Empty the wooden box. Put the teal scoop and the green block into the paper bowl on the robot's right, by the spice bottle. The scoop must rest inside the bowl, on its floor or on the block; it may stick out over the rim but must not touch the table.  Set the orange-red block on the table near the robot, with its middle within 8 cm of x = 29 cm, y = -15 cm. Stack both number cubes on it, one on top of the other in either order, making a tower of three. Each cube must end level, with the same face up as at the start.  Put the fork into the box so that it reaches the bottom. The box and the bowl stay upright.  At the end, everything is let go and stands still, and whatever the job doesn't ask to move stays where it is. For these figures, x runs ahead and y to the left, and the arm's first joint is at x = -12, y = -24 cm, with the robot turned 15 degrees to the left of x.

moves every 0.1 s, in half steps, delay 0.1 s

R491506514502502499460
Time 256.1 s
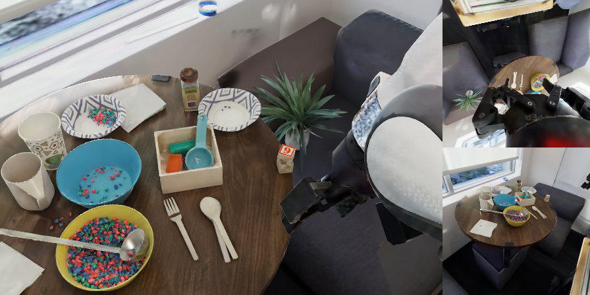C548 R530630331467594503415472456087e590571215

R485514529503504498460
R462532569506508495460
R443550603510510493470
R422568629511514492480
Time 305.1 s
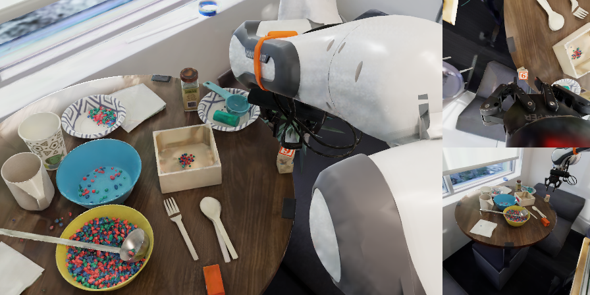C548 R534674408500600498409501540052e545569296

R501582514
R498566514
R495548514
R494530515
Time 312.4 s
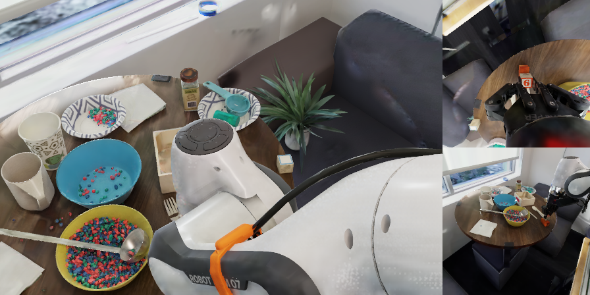C548 R496683339500600500402500480031e558555258

R500512500
R502508499
R502504499
R500502497
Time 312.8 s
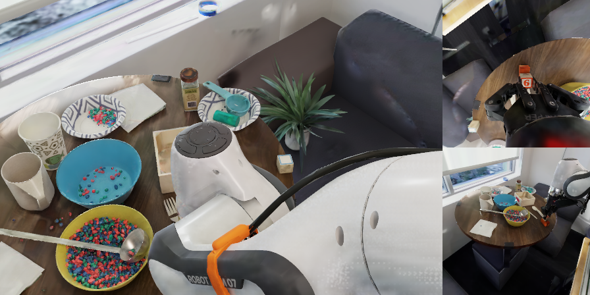C548 R496684339501600499402501480031e557555259

R500500497498500501524
R500500497498500501524
R500500497498500501524
R500500497498500501515
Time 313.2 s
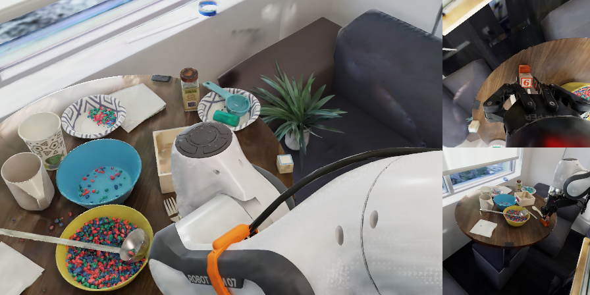C548 R496684339501600499402501480052e557555259

R499500496498500501505
R499500496
R499500496
R499500496
R499500496
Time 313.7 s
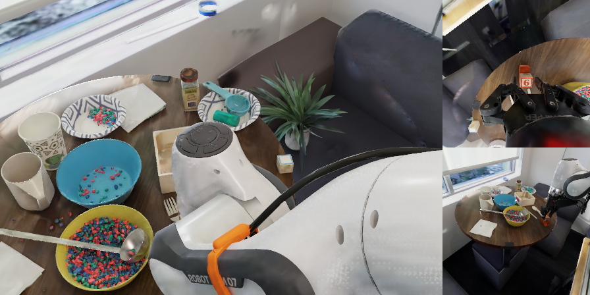C548 R496684339500600499402500480054e557555259

hold
hold
hold
R504484495
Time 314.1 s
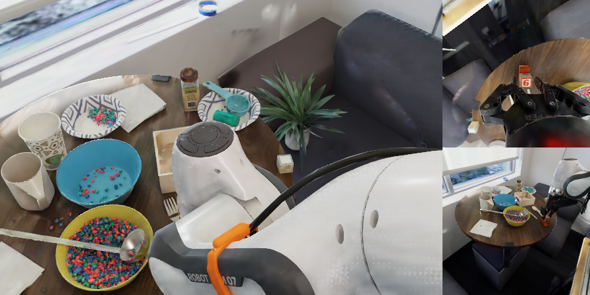C548 R496684339500600499402500480054e558555259

R505468494
R510428493
R512392493
R529392535503500500494
R548408577503502500494
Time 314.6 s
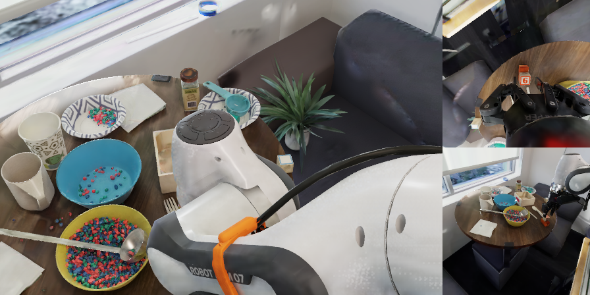C548 R496675339500600498402499480052e561555256

R571446620
R584478647500504497500
R588500662500504493500
R585512669498504491500
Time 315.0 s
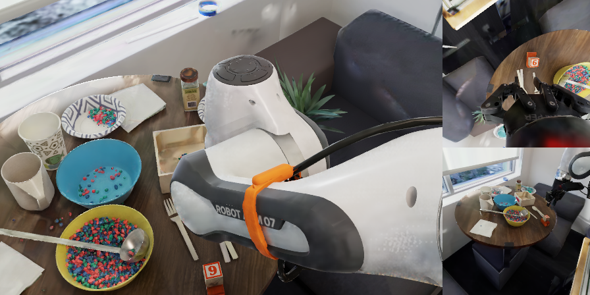C548 R509667359497600501402497482048e561555260

R579516671497504492500
R573514673497504492500
R573514673495502494500
R573512673495502494500
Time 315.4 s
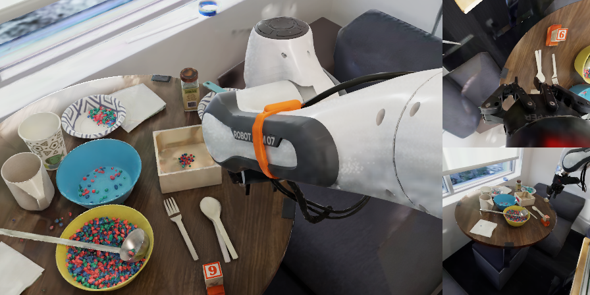C548 R522668382498600501401498484048e554558274

R568520662496502495500
R560528652496502495500
R547542625496502495500
R536550603496502495500
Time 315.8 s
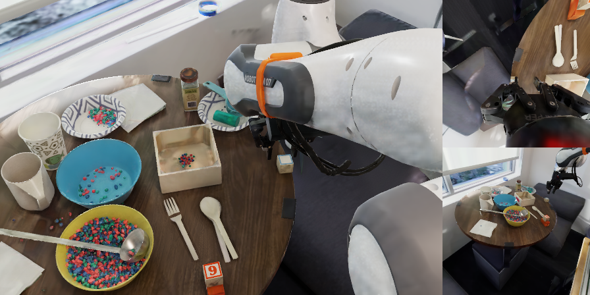C548 R531671400498600501401498486048e548563286

R522544571496500495500
R513534548
R505518529
R500506517
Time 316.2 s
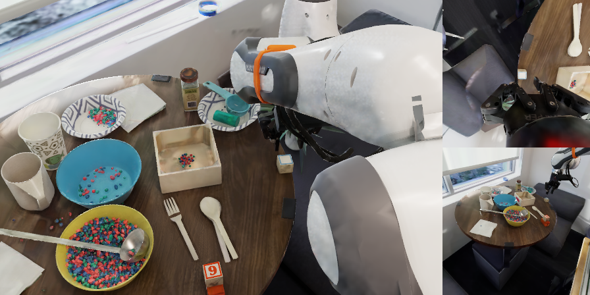C548 R534677408500600500401500486048e545568295

R500500510
R499500506
R500500503
R500502503
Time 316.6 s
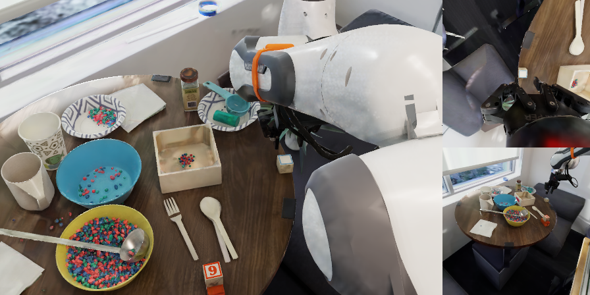C548 R534676409500600500401500486048e544569296

R500504503
R500504503
hold
hold
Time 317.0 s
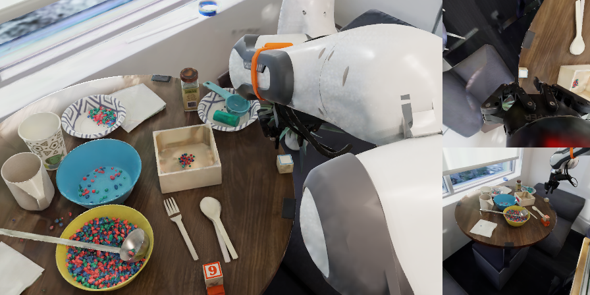C548 R534677409500600499401500486048e544569297

hold
hold
hold
R500512500
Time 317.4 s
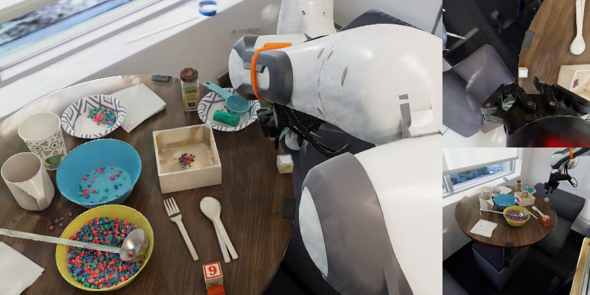C548 R534677409500600499401500486048e544570298

R500524503
R500548503500502500500
R499570506
R500576507
R502576506
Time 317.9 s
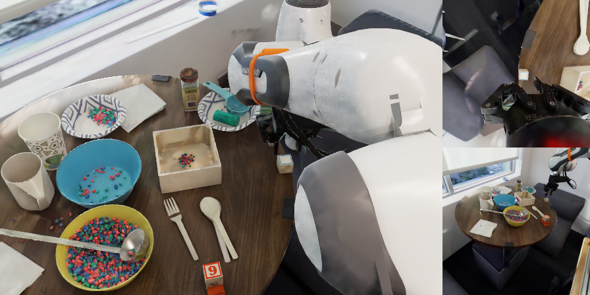C548 R534684409500600497401500487048e543572300

R501560502
R500542500
R500522500
R500510500
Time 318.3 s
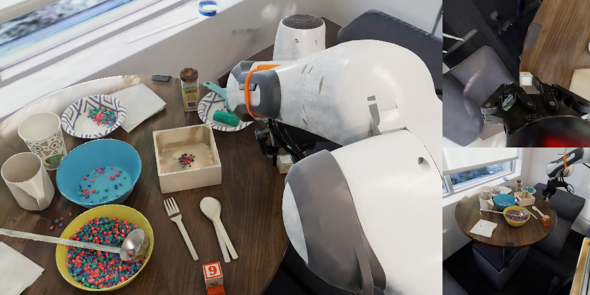C548 R534692409501600497401500487048e542575303

R502504499
R500502497
R501502494
R500500493
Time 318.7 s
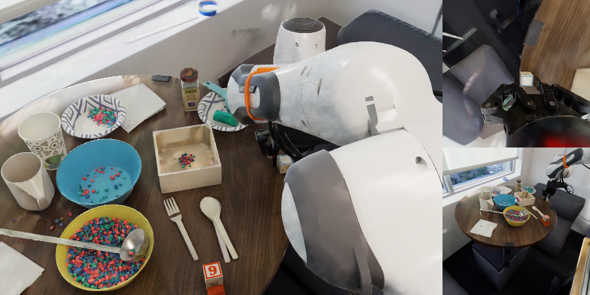C548 R535693410500600499401500487048e541575303

R500496493501500502460
R498492494501500502460
R498492494500500500460
R498494497500500500466
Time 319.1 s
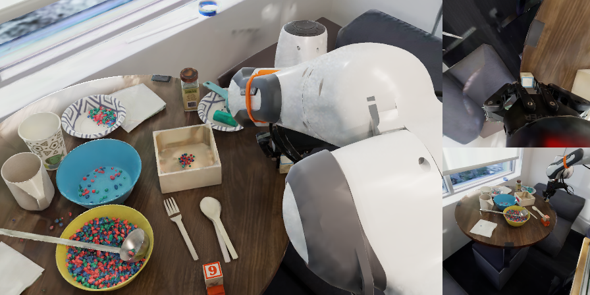C548 R534693409500600499401500487029e542574302

R498498497500500500471
R499500498499500498471
R500502500499500498471
hold
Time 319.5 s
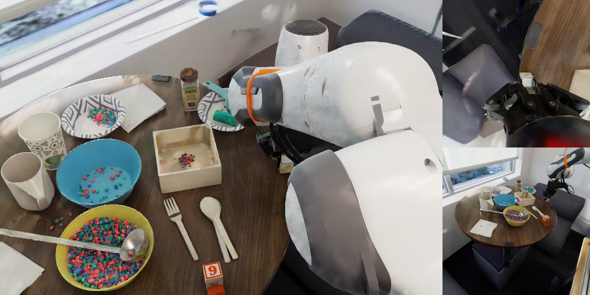C548 R534692409499600499401499486029e542573301

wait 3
R503486498
R504470495
R501434482
R499400468
R478400429
R459414393
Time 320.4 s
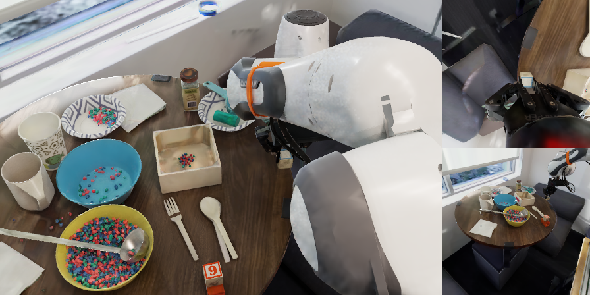C548 R532683407499600499401499485029e544569296

R441440359499500498490
R431460339
R430468332500498497490
R430470335
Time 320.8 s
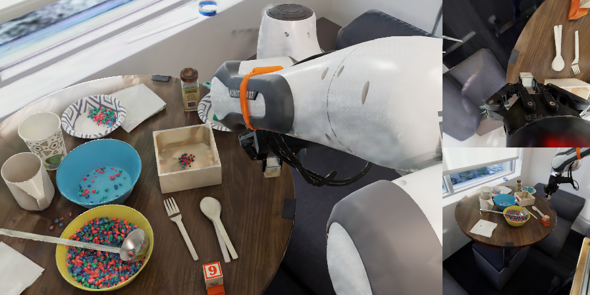C548 R520675385500600497402499483029e549561280

R431468339504500499490
R430466342506500501490
R433466345507500500490
R434466350507500500490
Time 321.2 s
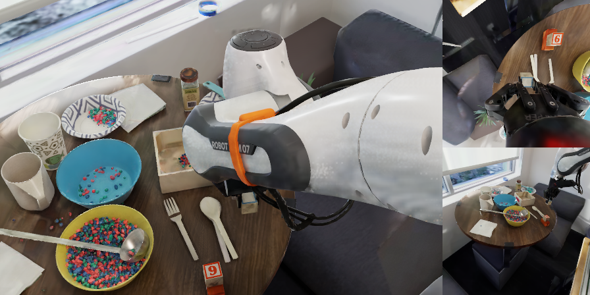C548 R507672361500600496402499480029e556556266

R440472362507500500490
R446478375507502500490
R462500406506504498490
R472520433506504498490
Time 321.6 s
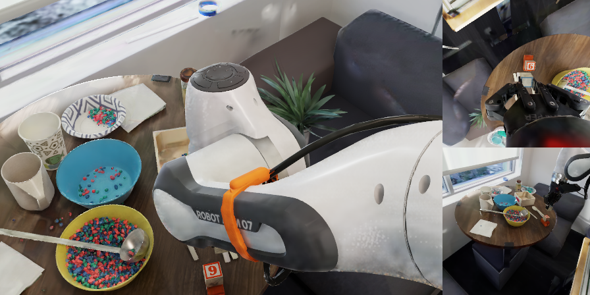C548 R497670342500600497402499478029e561555257

R486528465506506498490
R494528485506506498490
R499516498504506499490
R500504507506506501490
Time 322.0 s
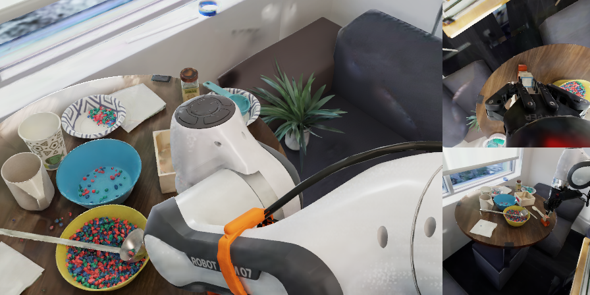C548 R496675337500600497402499478029e562555254

R498498511506504501490
R497496512504504499490
R498494511504504499490
R498494511504504499490
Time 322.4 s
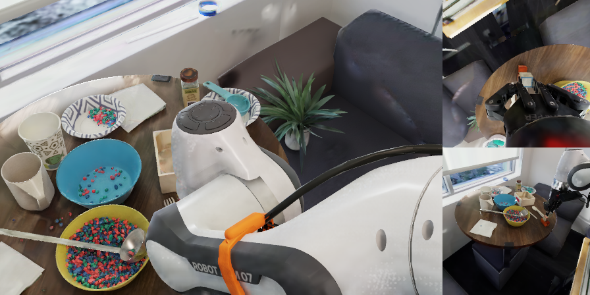C548 R496675337500600497402499479029e562555254

R498494511504504499490
R499494508
R499496506
R499496506
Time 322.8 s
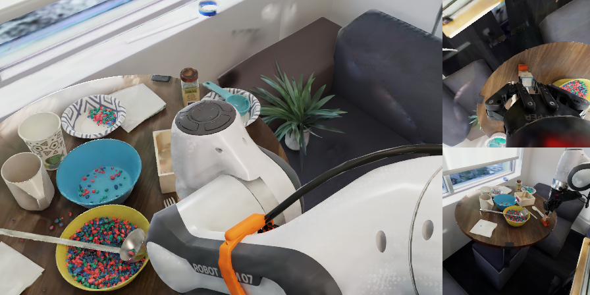C548 R496675338500600499402500480029e562555254

R500496503
hold
hold
hold
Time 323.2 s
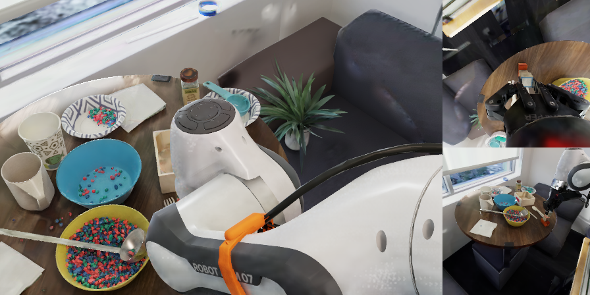C548 R496674339500600499402500480029e562555255

hold
R501506502
R498512504
R499516506
R498520507
R498520507
R499518506
R499516506
R499514506
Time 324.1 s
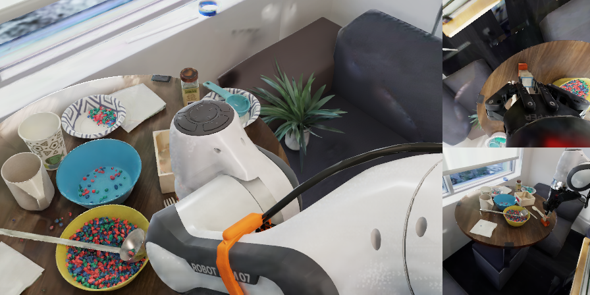C548 R496675339500600499402500480029e562555255

R499512506500500500525
R499512506500500500525
R501510504500500500525
R500508503500500500517
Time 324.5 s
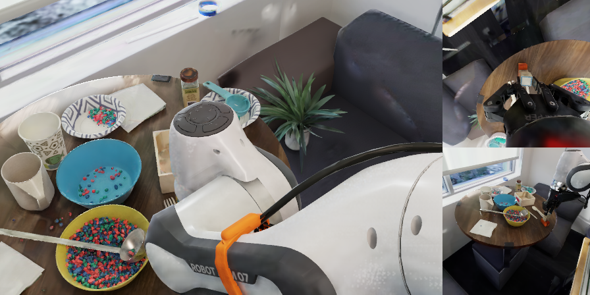C548 R495676339500600499402500480051e561555256

R501504502500500500507
hold
hold
hold
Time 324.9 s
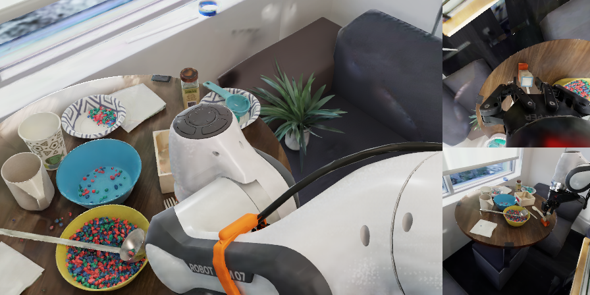C548 R495676340500600499402500480054e561555255

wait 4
R503480498
R505460494
R502420499
R501386502
R473424551499488498500
R447476595499476498500
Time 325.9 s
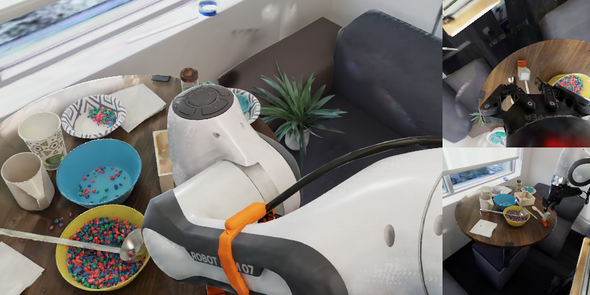C548 R494665342499600501402499480054e561555256

R430536623498468497500
R421580638494466495500
R421594625492470496500
R426592604492472496500
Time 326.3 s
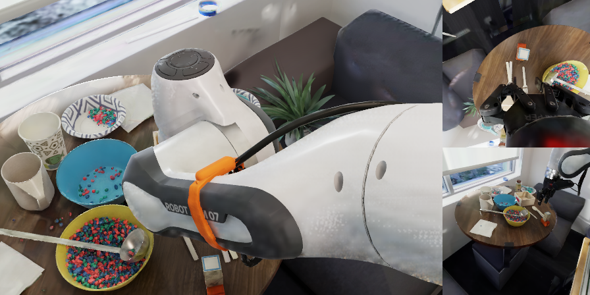C548 R486671360500600502406501465054e551557267

R443570571493480498500
R457546543494484502500
R470522523495490504500
R479508509495494504500
